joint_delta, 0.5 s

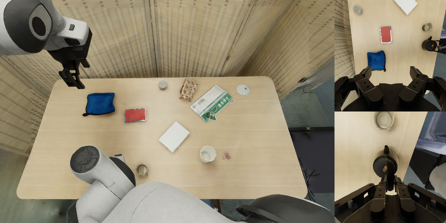R joints 38 9 22 -135 9 150 86, 257 227 140, -6 18 -98, -98 -18 3, 14. L joints 1 2 -1 -99 0 100 45, 569 245 411, -1 0 -100, -100 2 1, 85. Camera 198 -36 872, 43 0 -90, -4 -100 -2

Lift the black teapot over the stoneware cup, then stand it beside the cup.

R497500500495497505500486 L500500500500500500500501
